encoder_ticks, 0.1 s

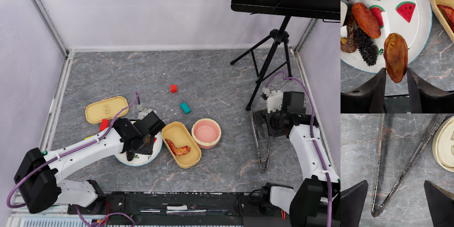R joints -9 66 46 -40 -7 -20, 254 -330 99, 50 5 -87, 22 -97 7, 84. L joints -51 75 53 -51 -19 -38, 183 137 97, 42 0 -91, -14 -99 -7, 29. Camera -169 7 969, 49 3 -87, 1 -100 -3
1949,2804,2567,1591,1969,1819,84,1473,2905,2651,1468,1830,1611,29

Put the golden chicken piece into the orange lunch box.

1949,2804,2567,1591,1969,1819,84,1486,2964,2726,1452,1907,1781,0
